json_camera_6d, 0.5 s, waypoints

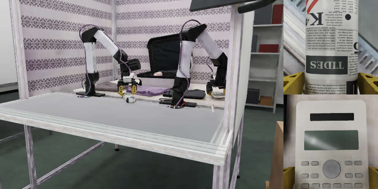R 475 -7 1462, 6 74 67, 100 -6 -3, 80. L -87 -2 1409, 12 96 -25, -96 4 -27, 60. Camera 312, 0 -98 -20
{"right": {"position": [0.475, -0.007, 1.462], "rotation": [-0.019, -0.668, 0.744, 0.998, -0.056, -0.025], "gripper": 0.080}, "left": {"position": [-0.087, -0.002, 1.409], "rotation": [0.247, -0.275, -0.929, -0.962, 0.045, -0.269], "gripper": 0.060}}

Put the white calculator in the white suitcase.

{"right": {"position": [0.459, -0.113, 1.479], "rotation": [0.051, -0.662, 0.748, 0.998, 0.012, -0.057], "gripper": 0.074}, "left": {"position": [-0.087, -0.002, 1.409], "rotation": [0.246, -0.277, -0.929, -0.962, 0.047, -0.269], "gripper": 0.054}}
